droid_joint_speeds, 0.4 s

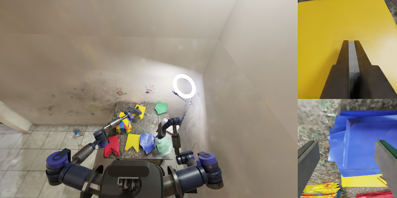R joints 122 -91 -85 -99 19 122 119, 412 -167 148, 5 31 -95, -99 10 -2, 50. L joints 33 93 -33 -30 -32 34 -21, 779 41 45, 58 -37 -72, -54 -84 0, 0. Camera -96 -66 1356, 63 -1 -78, 1 -100 2

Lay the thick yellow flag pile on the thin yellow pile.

[0.00, 0.00, 0.00, 0.00, 0.00, 0.00, 0.00, 0.44, 0.06, 0.01, 0.03, -0.14, 0.16, 0.07, -0.19, 1.00]
